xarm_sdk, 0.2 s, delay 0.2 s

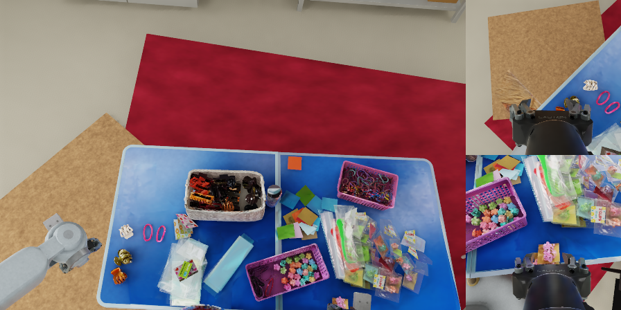R 222 -396 32, 34 -3 -94, -7 -100 0, 65. L 283 414 166, 6 16 -98, 73 -68 -7, 80. Camera 50 -28 1434, 44 1 -90, 8 -100 2
right.set_servo_cartesian([222.4, -395.7, 32.0, 180.0, -19.9, -4.2])
right.set_gripper_position(551)
left.set_servo_cartesian([283.0, 414.0, 166.3, -176.0, -9.3, 46.2])
left.set_gripper_position(671)

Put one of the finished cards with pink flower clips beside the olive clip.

right.set_servo_cartesian([225.1, -397.2, 23.7, 179.8, -19.9, -4.1])
right.set_gripper_position(363)
left.set_servo_cartesian([282.9, 413.9, 166.2, -176.0, -9.2, 46.2])
left.set_gripper_position(674)
